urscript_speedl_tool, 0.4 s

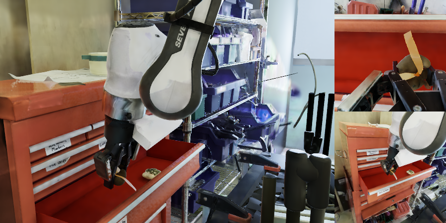R -117 300 642, -17 96 20, -45 10 -88, 39. Camera 418, 0 22 97, 100 0 0

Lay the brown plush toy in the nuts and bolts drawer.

speedl(in_tool([0.014, 0.010, 0.091, 0.00, 0.00, 0.00]), a=5)
rq_move(254)
